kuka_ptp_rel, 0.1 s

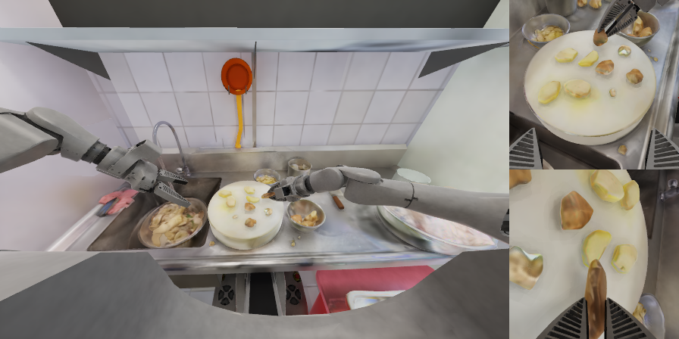R joints -45 -69 -63 -133 -12 -27 34, 286 -57 128, 53 48 -70, 67 26 69, 19. L joints 110 72 -41 -122 -29 48 -76, 161 278 259, 27 -56 -78, -90 -43 0, 119. Base. Camera -232 24 617, 84 0 -55, 0 -100 -1

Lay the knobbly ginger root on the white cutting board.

R: PTP_REL {A1 -0.09, A2 -0.15, A3 0.07, A4 0.01, A5 0.20, A6 0.18, A7 -0.24}
R: GRIP(31.6)
L: GRIP(118.8)
